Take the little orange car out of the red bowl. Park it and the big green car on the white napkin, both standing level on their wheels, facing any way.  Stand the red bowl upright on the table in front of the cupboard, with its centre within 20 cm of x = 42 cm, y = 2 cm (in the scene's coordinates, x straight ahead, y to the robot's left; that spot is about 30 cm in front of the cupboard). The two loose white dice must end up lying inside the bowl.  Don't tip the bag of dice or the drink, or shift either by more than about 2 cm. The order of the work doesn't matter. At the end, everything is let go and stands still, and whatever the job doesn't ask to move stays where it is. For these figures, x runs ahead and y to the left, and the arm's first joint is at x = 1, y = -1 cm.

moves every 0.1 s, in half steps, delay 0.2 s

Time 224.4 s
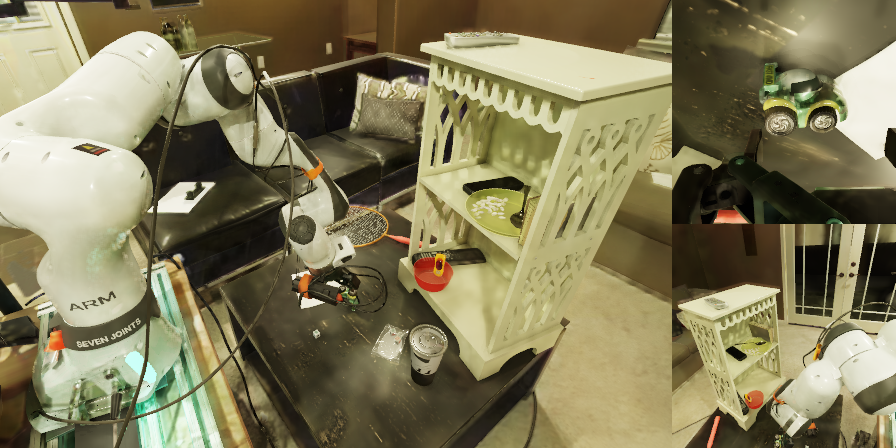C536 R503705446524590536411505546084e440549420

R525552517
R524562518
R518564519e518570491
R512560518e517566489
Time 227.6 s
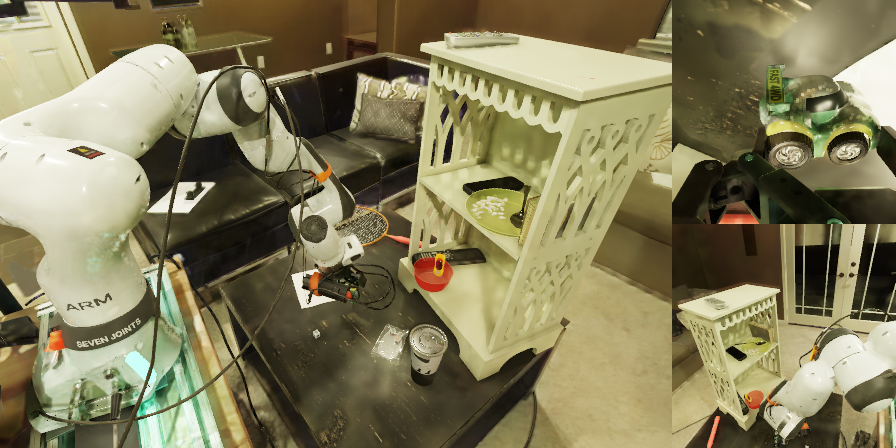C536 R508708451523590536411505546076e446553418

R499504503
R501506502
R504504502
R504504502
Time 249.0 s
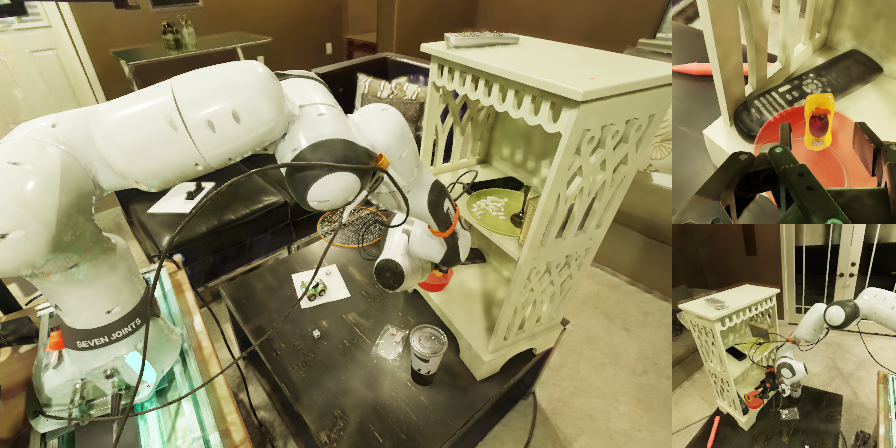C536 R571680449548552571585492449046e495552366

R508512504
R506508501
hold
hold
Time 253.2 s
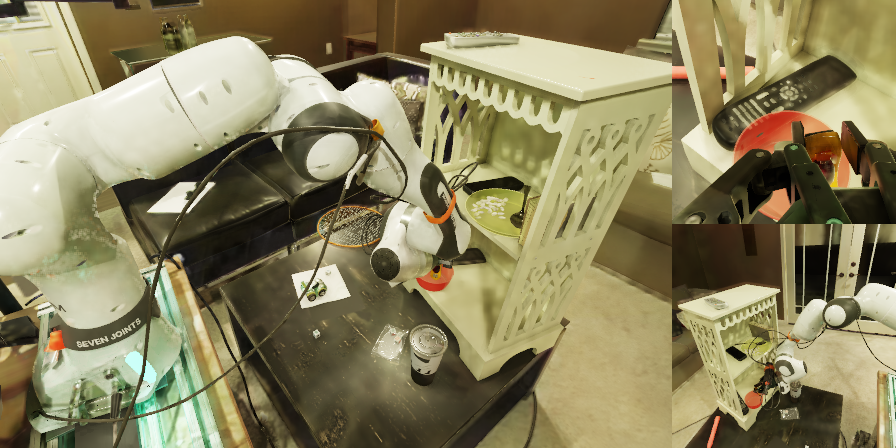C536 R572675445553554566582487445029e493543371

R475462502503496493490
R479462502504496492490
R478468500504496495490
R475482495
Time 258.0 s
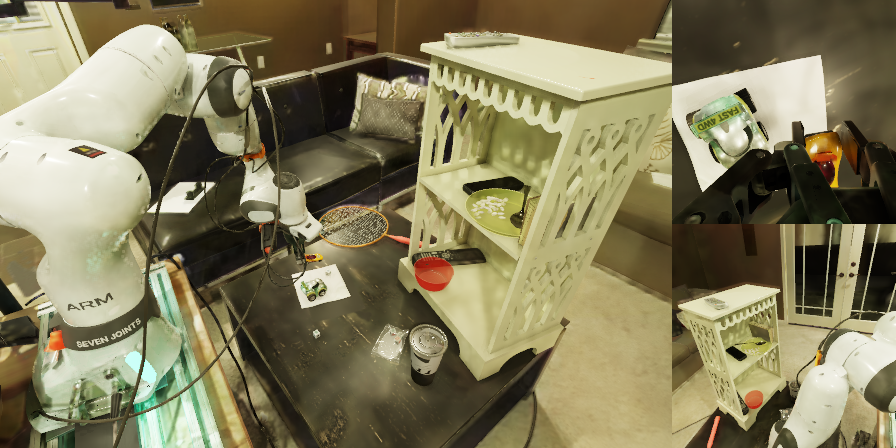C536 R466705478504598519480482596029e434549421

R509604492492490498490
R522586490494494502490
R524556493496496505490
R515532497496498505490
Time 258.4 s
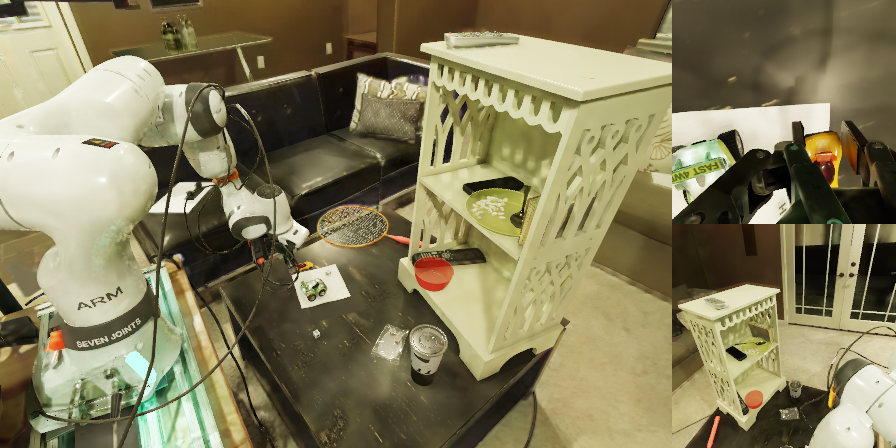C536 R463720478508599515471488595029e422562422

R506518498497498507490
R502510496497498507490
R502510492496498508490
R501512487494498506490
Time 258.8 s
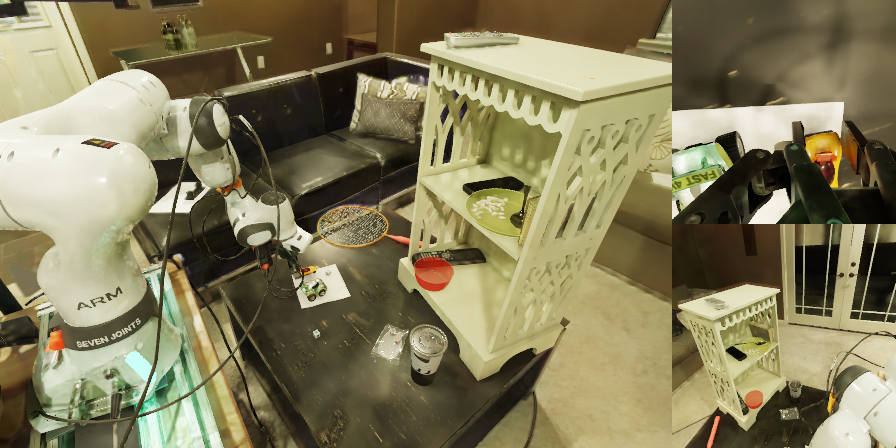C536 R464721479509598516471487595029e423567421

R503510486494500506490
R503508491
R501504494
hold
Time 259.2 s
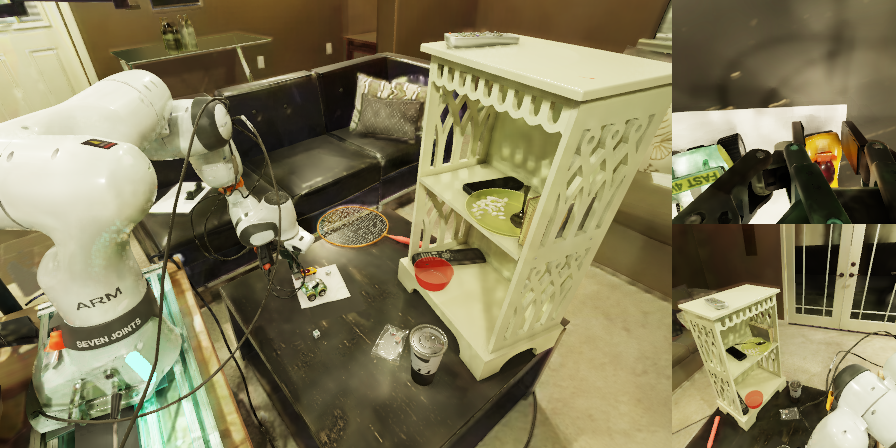C536 R464723478506599513471489595029e424567421

hold
hold
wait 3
R497500499502500499514
R497500499502500499511
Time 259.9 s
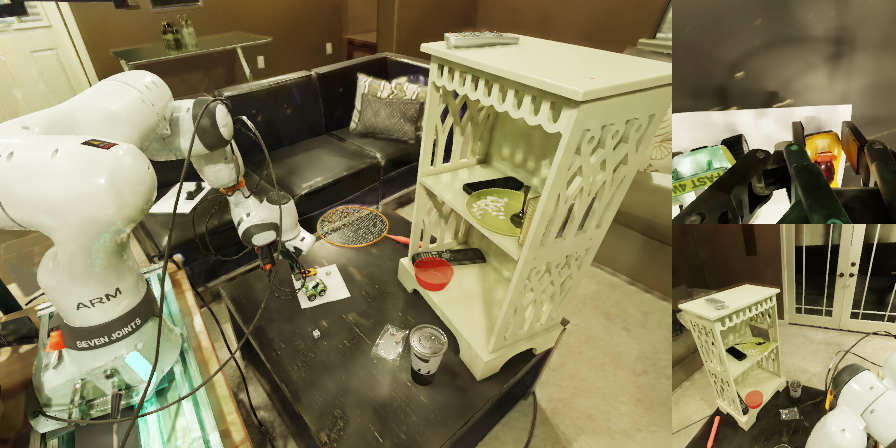C536 R464723478505599513471489595029e425567421

R498480497502500499511
R497458495502500499505
R501422487499496498500
R507386478499494498500
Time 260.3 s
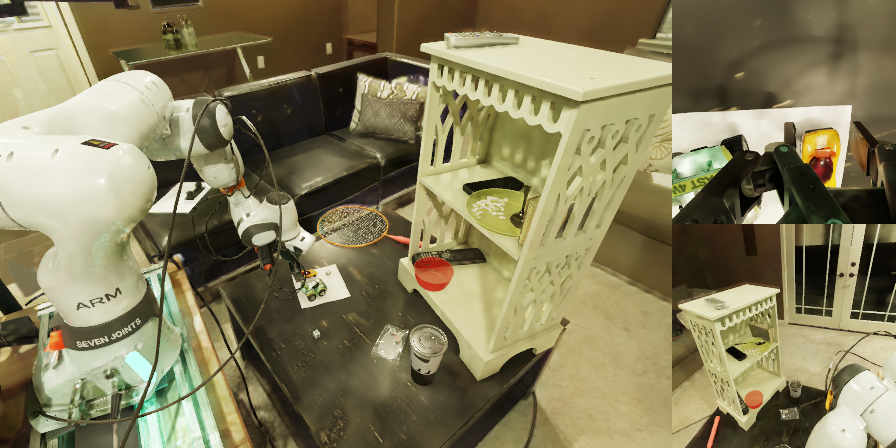C536 R465722478505599513471489595040e425564422

R543376464494480494500
R578378451492468491500
R616388435486454490500e562382492
R638400425484446491500e578396484
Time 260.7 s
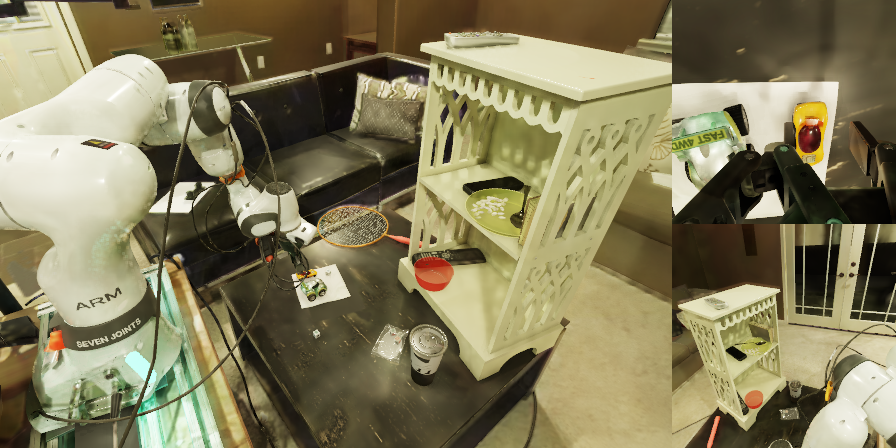C536 R470711478508599513464490593040e427556422

R650410422483442492500
R653414423481438493500
R650420429481436493500
R644426435483436492500
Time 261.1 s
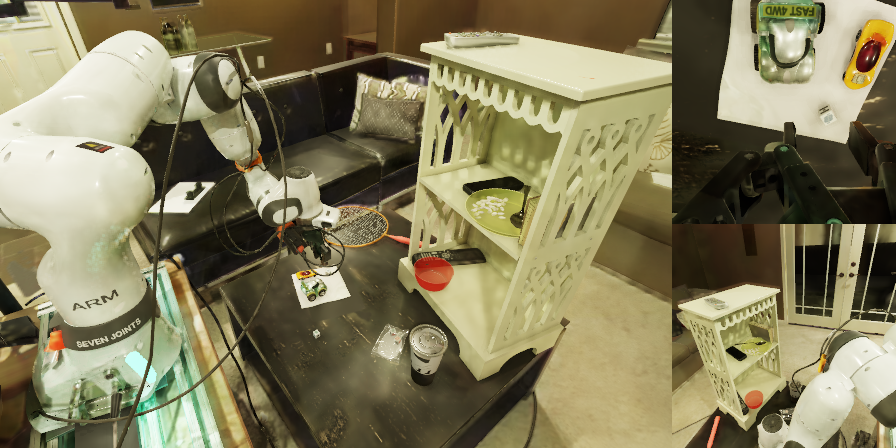C536 R497698469514599508438503578040e437546420

R644434438483434492500
R645442440483434492500
R649450442483432492500
R655454448484432491500e592486454
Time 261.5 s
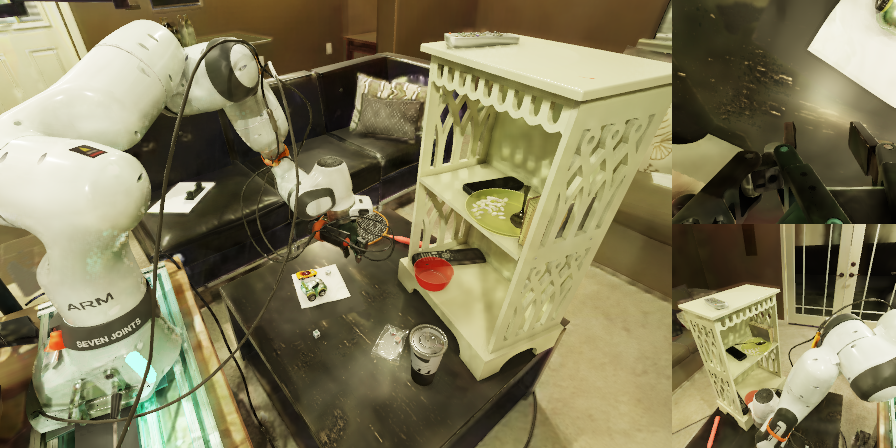C536 R519691461519598504419513558040e446543417

R657460454486434493500e596496449
R657464458487436492500
R625472472489446495500
R595480485493458497500
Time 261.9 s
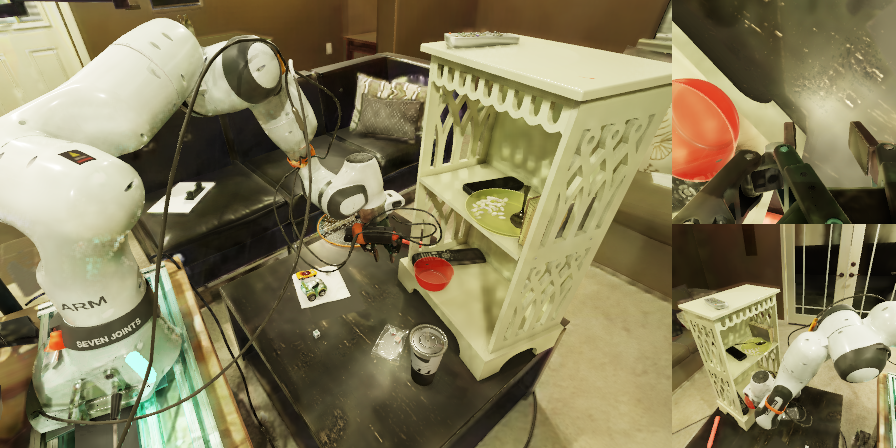C536 R543685451524597501407523528040e457542412

R549494501497472499500
R518502512501482502500
R501506516502488503500
R496506515502490503500
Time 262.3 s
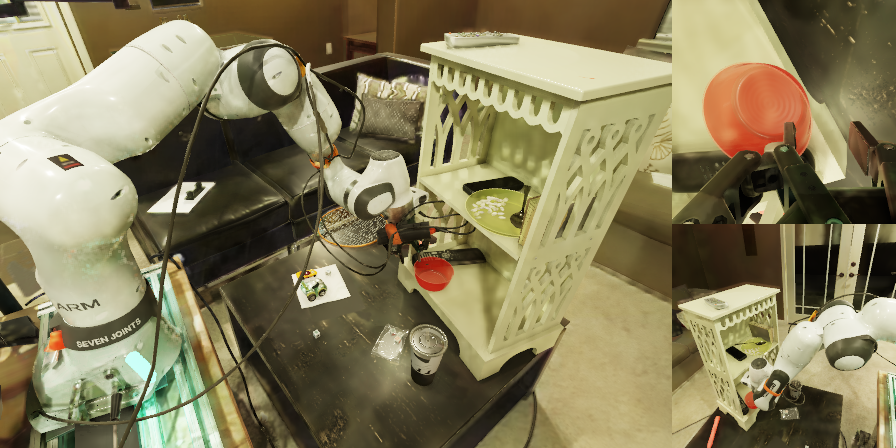C536 R555682448526596501404526513040e464543407

R499502510502492503500
R503500508501494502500
R503498505
R504498502
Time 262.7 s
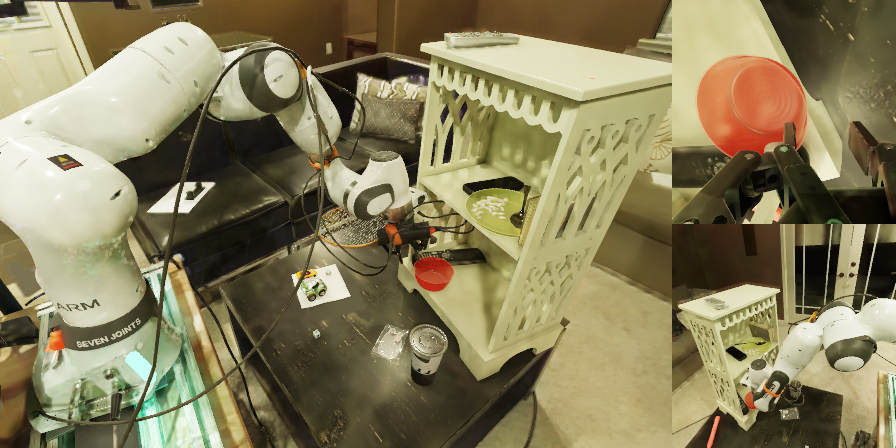C536 R554683449526597502404526511040e465543407

hold
hold
hold
hold
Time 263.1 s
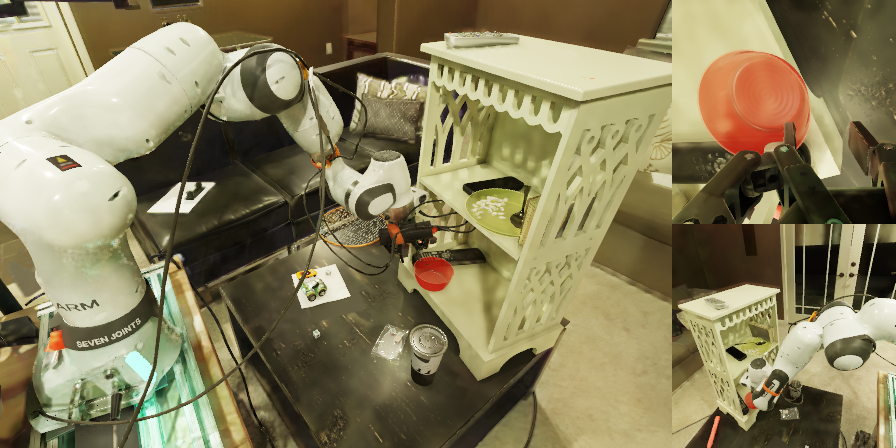C536 R555682449525597503404525510040e466543407

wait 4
R508524502
R518550502
R527568504
R531580503
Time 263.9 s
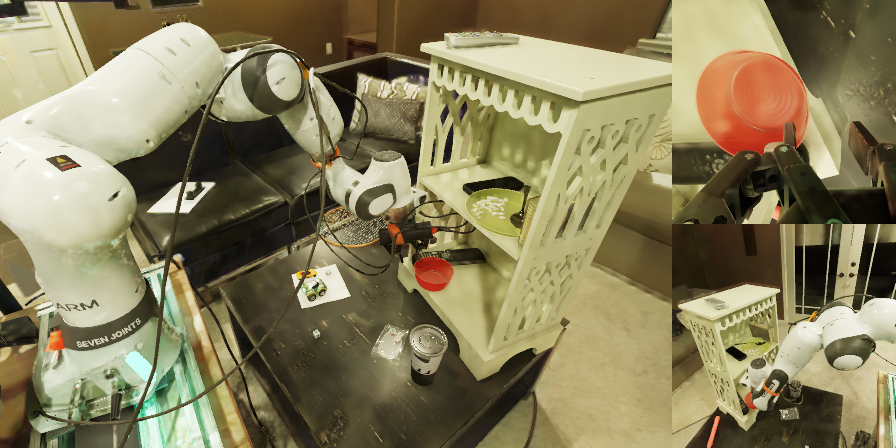C536 R555684450525597503403524509040e466546406

R529572504
R524560508
R519540511
R515526512
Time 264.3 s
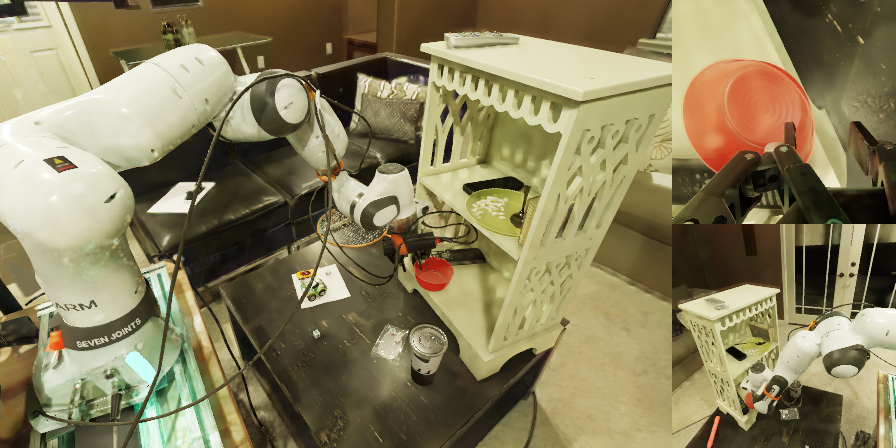C536 R558693449525597502403524508040e468554405

R511514509
R508508509
R506504506503504501460
R505504504502504499460
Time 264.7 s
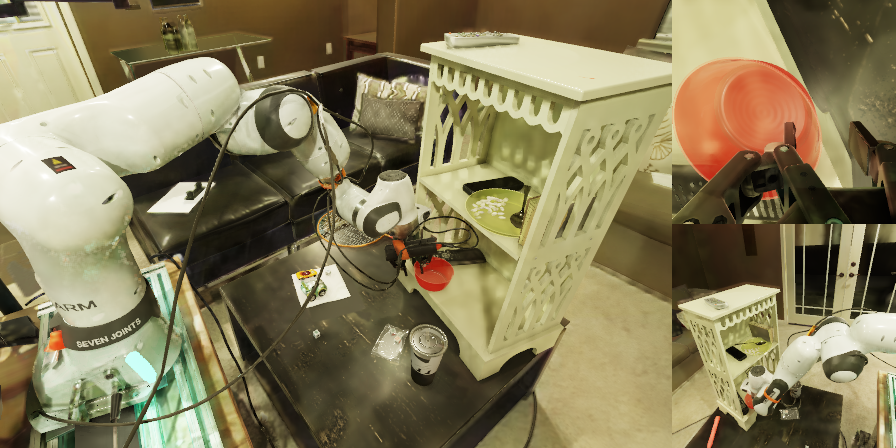C536 R559696450525597503403525508040e469559404

R504504502502504499463
R503506501502504499473
R503506501502502499483
R501504502502502499493
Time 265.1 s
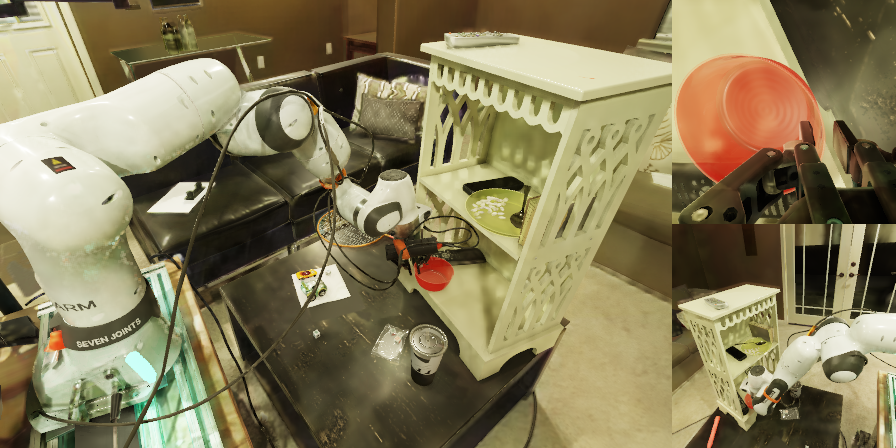C536 R559696450525597503403525509007e469559404

R495484496
R488462493
R482442491
R476422485
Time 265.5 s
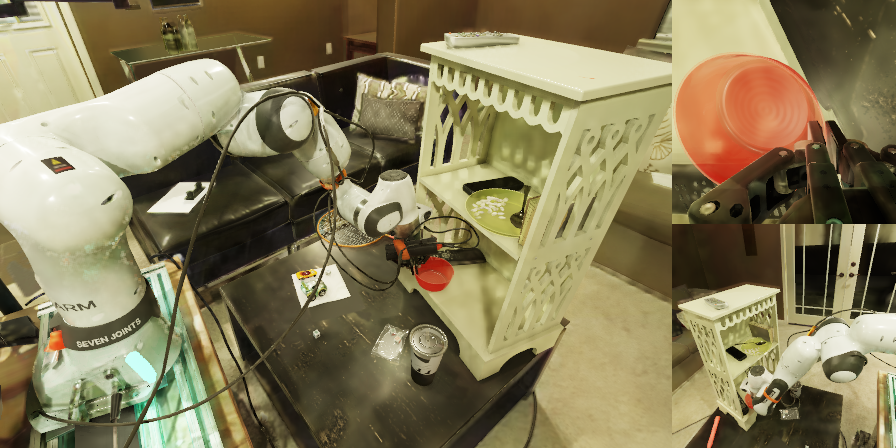C536 R559696450525597503404525509004e469558404

R474428486e494404506
R473442484e493418504
R474460486
R478472486
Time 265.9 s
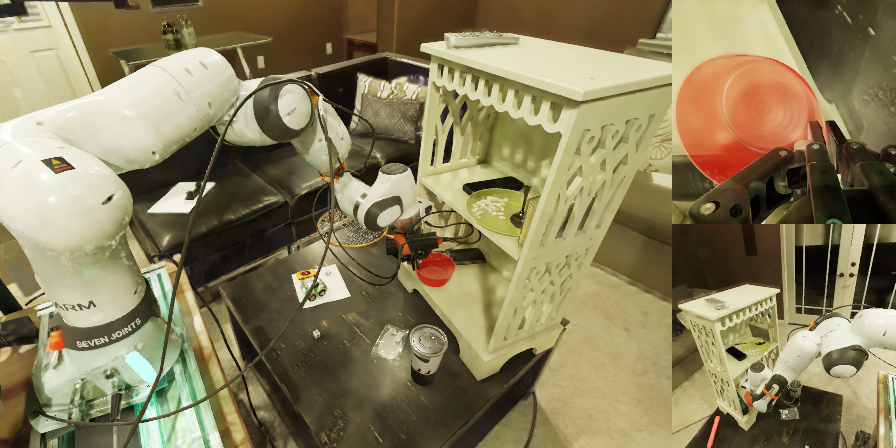C536 R559689450525597503404525510004e469553404

R483480485
R485480488
R483484485
R482492481
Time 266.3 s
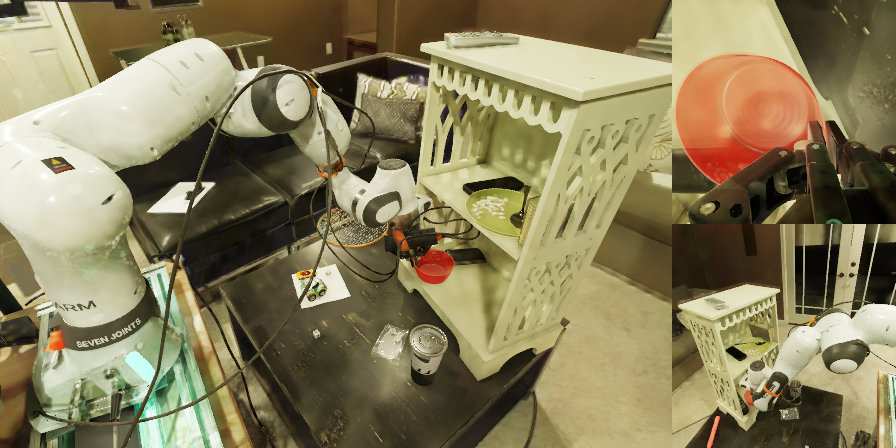C536 R559687451526596504404526510004e469549405

R483502478
R487508480
R492510488
R498508494
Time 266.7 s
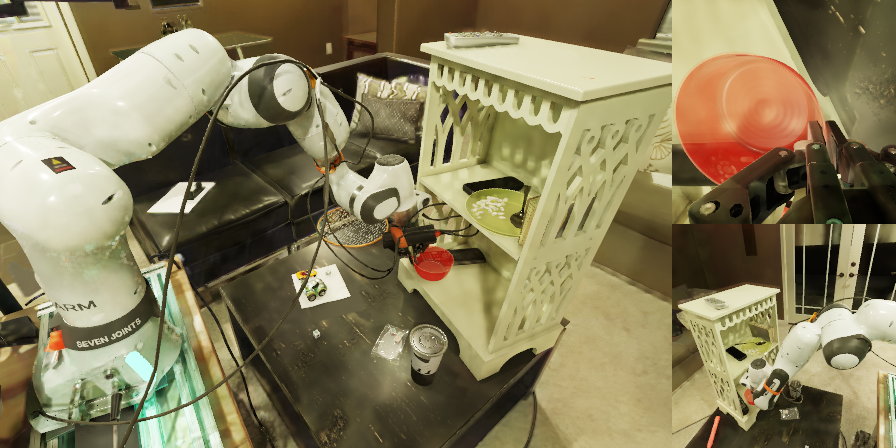C536 R556685449525597504404525510004e468546405

R504504499
R507502503
R509502503
R508502502
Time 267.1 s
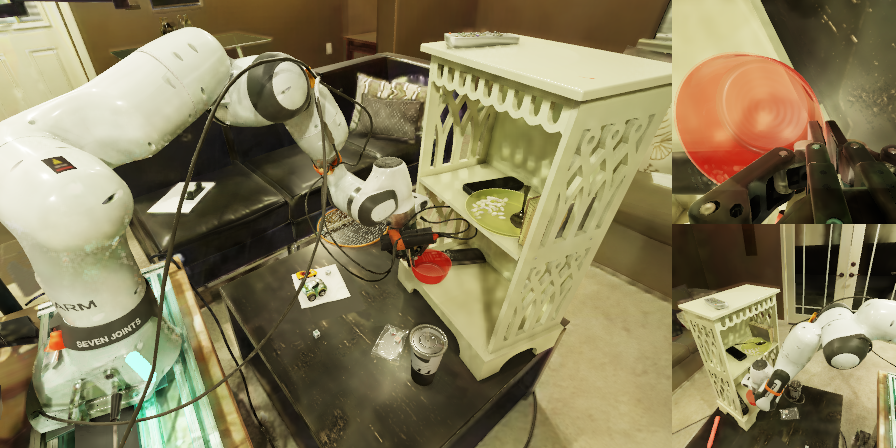C536 R555686448525597503404525510004e468546405

R508502502
R507502503
R507502503
R505502504
R505504504
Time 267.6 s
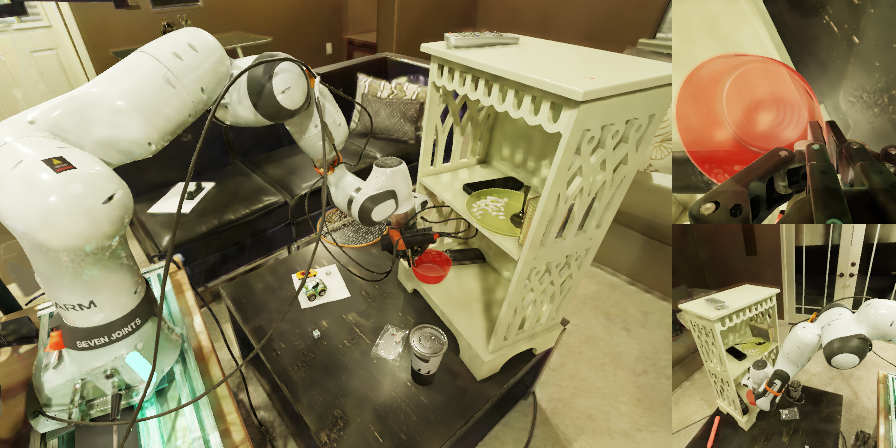C536 R556686448525597503404525509004e468546405

R504504502
R503506501
R500506500
R500506500
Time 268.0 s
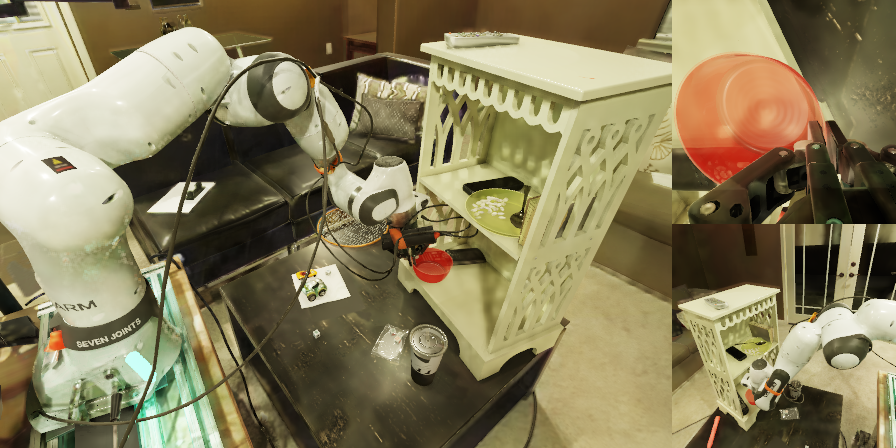C536 R556685449526597503404525509004e468546405

R500504500
hold
hold
hold
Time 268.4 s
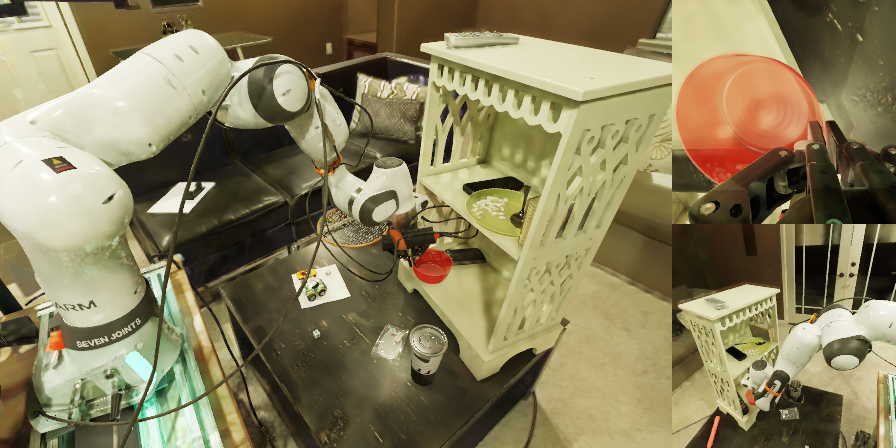C536 R557686449526597503404525509004e468547405

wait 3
R482500495499510503496
R468500492499518503496
R427498484499544503496
R387498474498566501496
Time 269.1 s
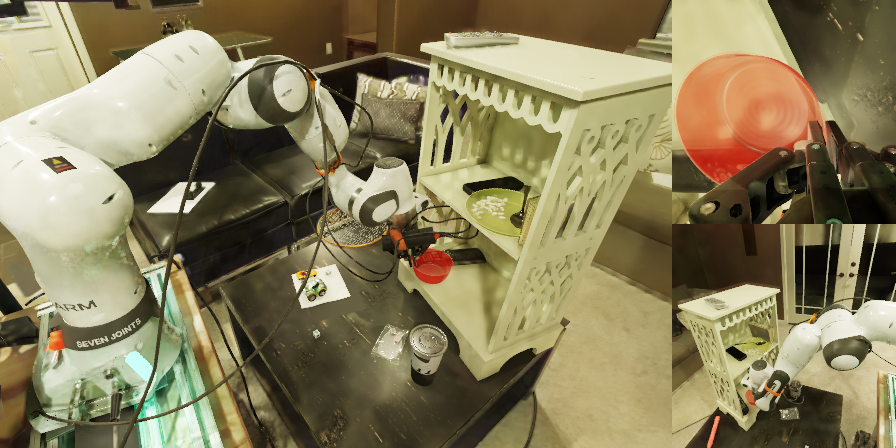C536 R555687449525597503404525514004e465546407

R350504465497584499496
R326506459496594501496
R321518451496598501496
R326530445497600499496
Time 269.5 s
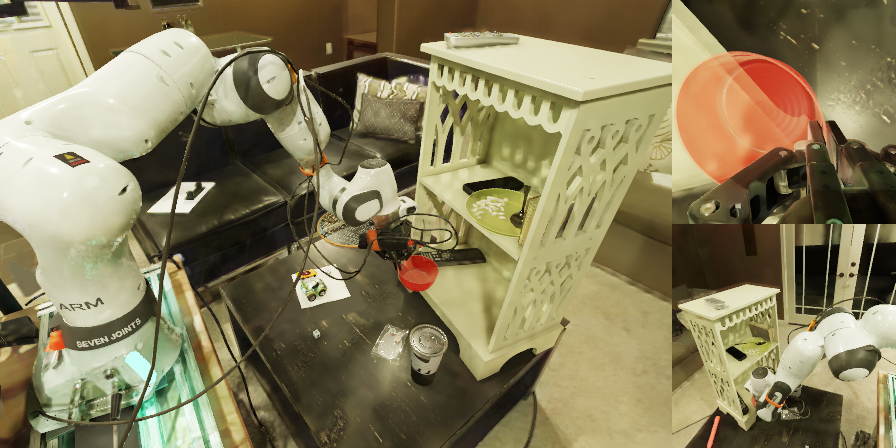C536 R536690447523597493416524550004e453546414

R346544441496596498496
R362558440496590498496
R401572448496570498496e452538515
R432582456496552498496e478554507
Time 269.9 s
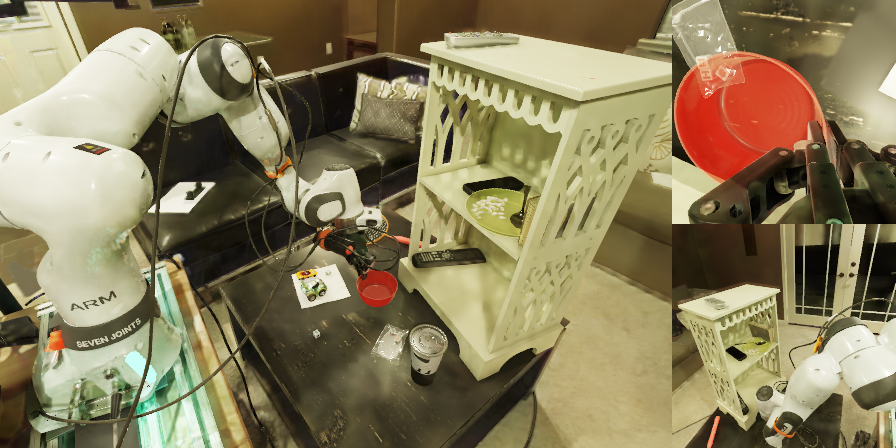C536 R512698442517597483447524581004e438548420

R466588467496532498496
R485594481499520498496
R496580493500512500496
R497568499503508501496
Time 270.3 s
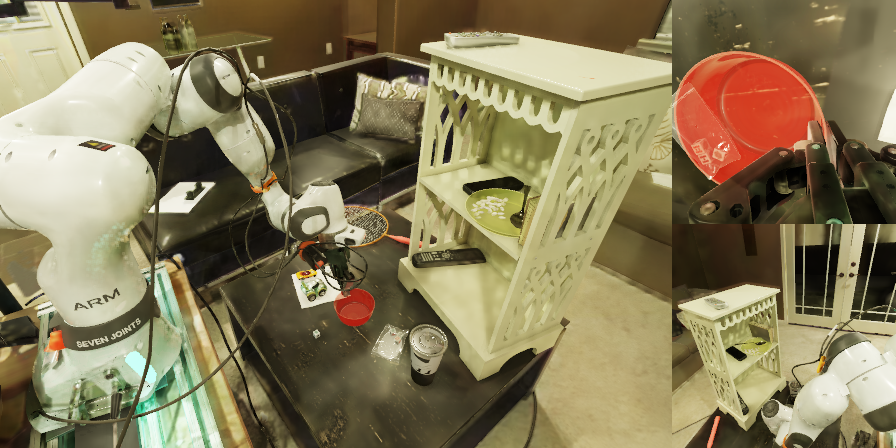C536 R506709437516596478460527588004e434556421

R499544503504506502496
R499526503504506502496e526514492
R499512506504506502496
R498506504504506502496
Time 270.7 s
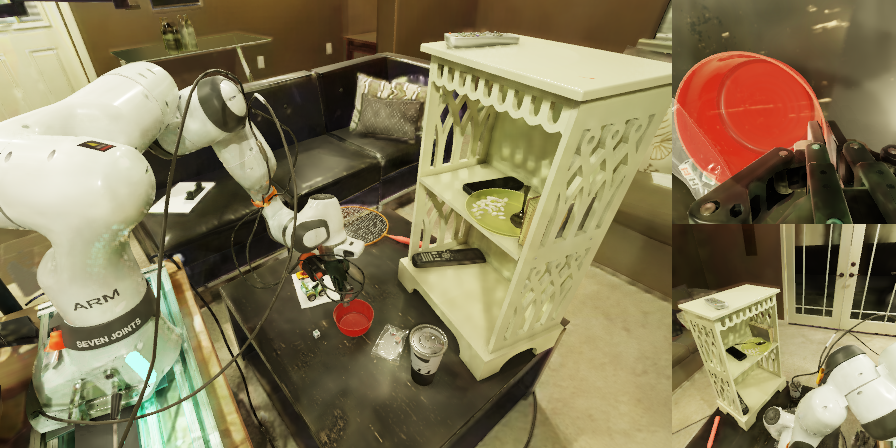C536 R506716437516596478461527588004e435562420

R497504502
R494504499
R496502498
hold
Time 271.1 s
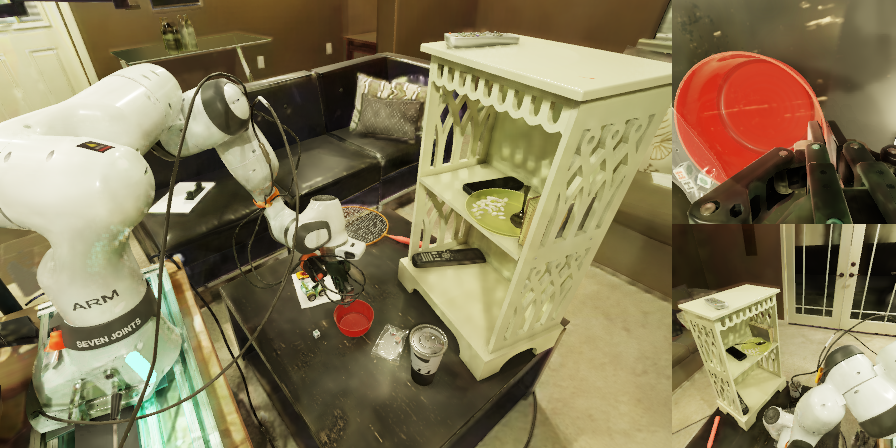C536 R506717438515597478462526589004e436562420

R500496500
R498494501
R498492501
R497494499
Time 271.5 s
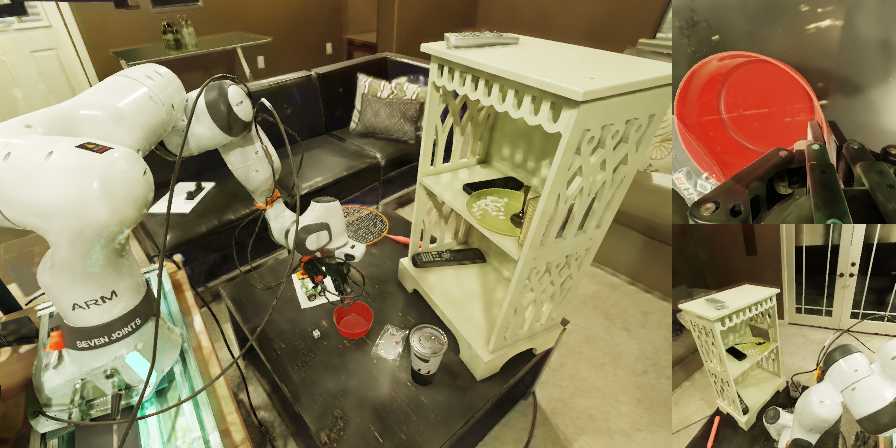C536 R506717438515597479463525589004e437562420

R498494497
R498496494
R497498492
R497498492
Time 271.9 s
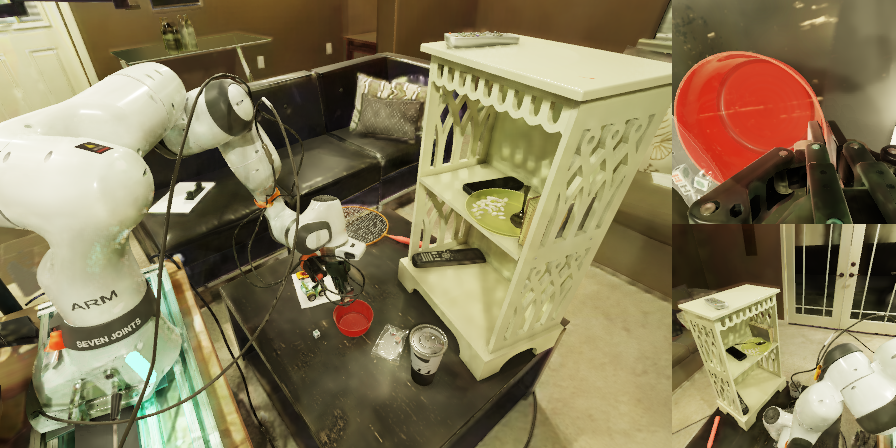C536 R506717438515597479463525589004e438562420

R497498495
hold
hold
hold
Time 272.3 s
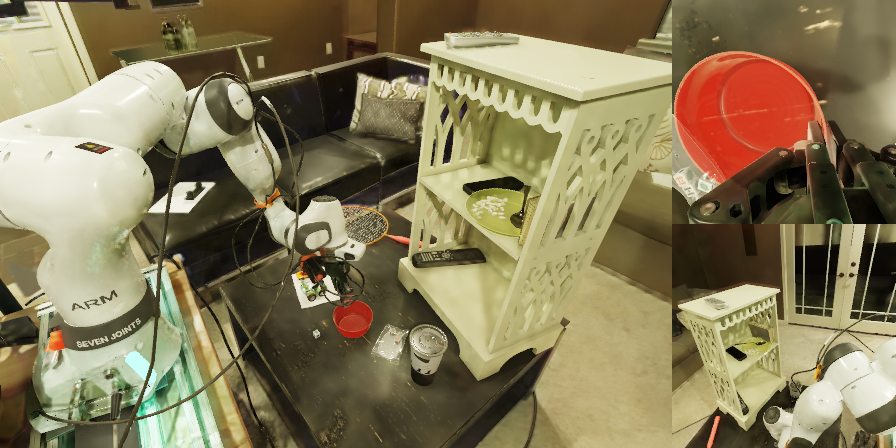C536 R505717437514597479463525589004e438561420

hold
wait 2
R500500500500500500525
R500500500500500500525
R498482504500500500523
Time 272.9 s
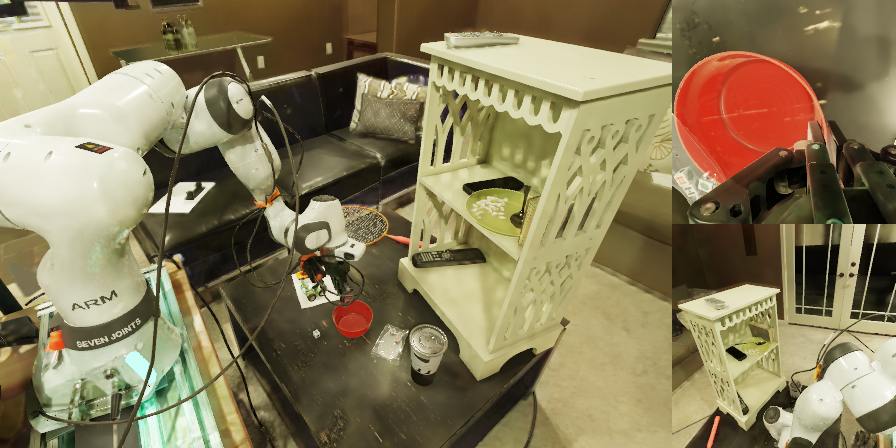C536 R505716437514597479463525590011e437561420

R496462508500500500514
R489442524501494502505
R483426535501490502500
R471434572507472507500
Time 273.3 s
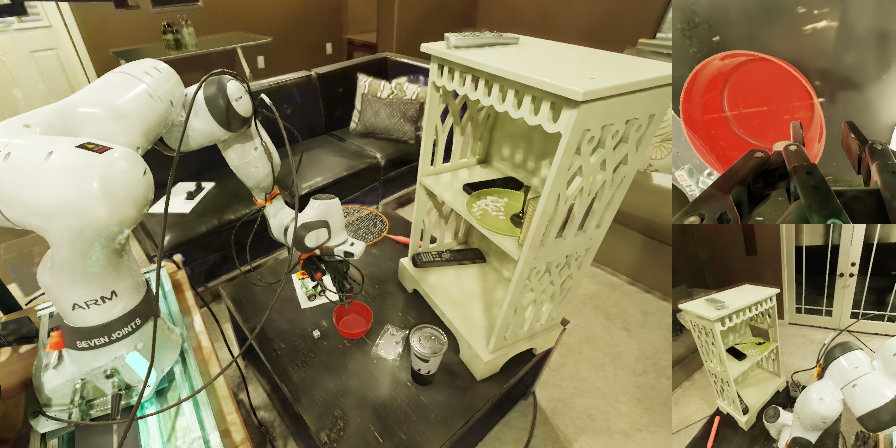C536 R505714439514597480463524590030e437558420

R462448598511458509500
R453474627519444514500
R449494644523434516500e543492488
R452516652524432518505
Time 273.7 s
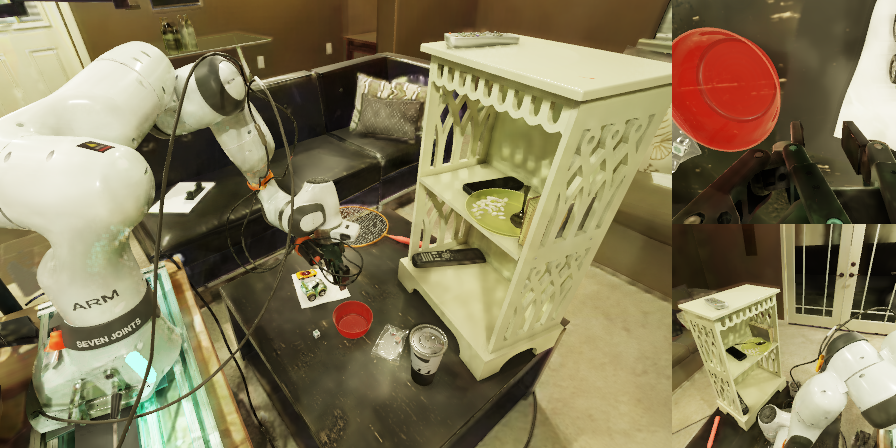C536 R500705453514598487447518583030e436551421

R463532654525434517505
R484534624522450514500
R498538595518462509500
R509540554511478505500
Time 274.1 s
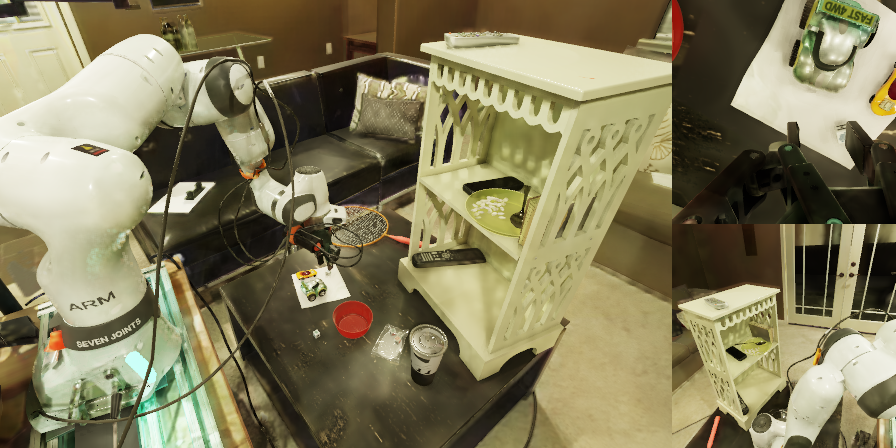C536 R489704474507600502422504562035e440550420

R513540527506486501500
R513536513503494501500
R512530507
R512526507
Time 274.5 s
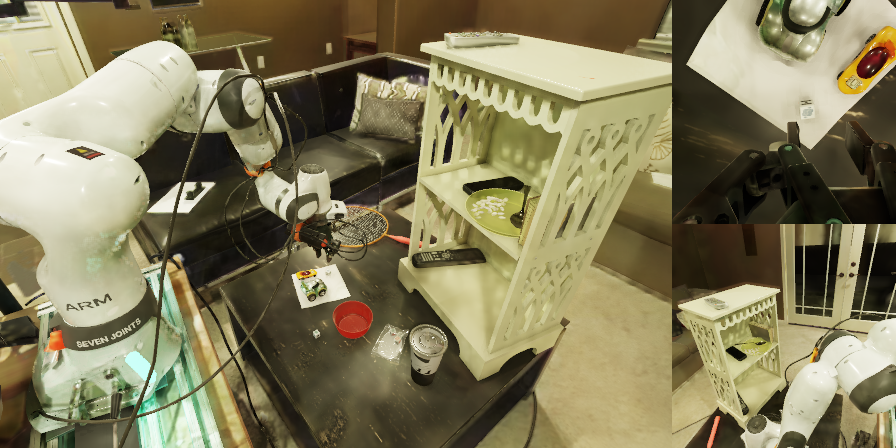C536 R489706480505600507416500555035e444554418

R513524506
R512522507
R509516506
R504508507
